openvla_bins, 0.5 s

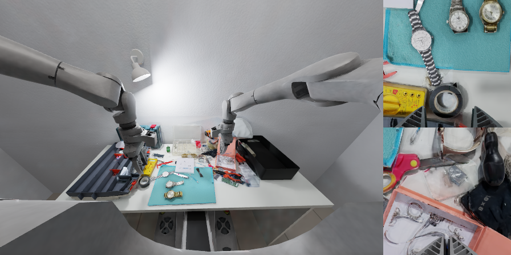R 209 175 742, 0 86 51, -12 -50 86, 2. L -245 201 542, 0 86 51, 4 50 -86, 48. Base. Camera 585, 0 -86 -50

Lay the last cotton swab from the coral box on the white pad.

79 122 119 133 133 131 0 128 128 128 128 128 128 105 128 128 128
